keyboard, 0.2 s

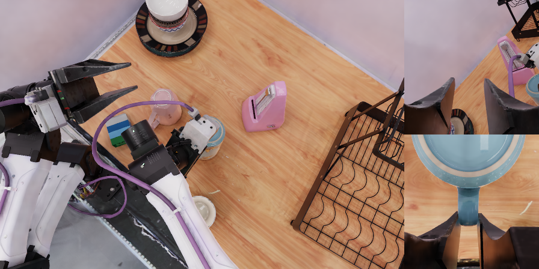R -39 673 117, 39 82 42, 76 -3 -64, 17. L -136 431 217, 97 -19 12, 21 59 -78, 36. Camera 763, 0 97 25, 100 0 0

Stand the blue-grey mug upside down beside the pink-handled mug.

R> d1 f10 x17 L> r1 s1 i1 x1
